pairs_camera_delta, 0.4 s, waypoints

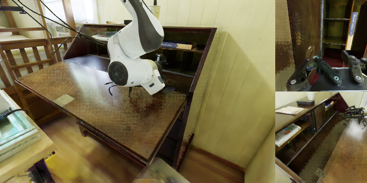R 133 -105 653, 55 -16 82, 11 -96 -26, 58. Camera 285, 1 -88 -47

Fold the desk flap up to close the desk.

position x=-100 y=+97 z=-118 rotation rx=-8.5 ry=-4.1 rz=+3.3 grip=+1
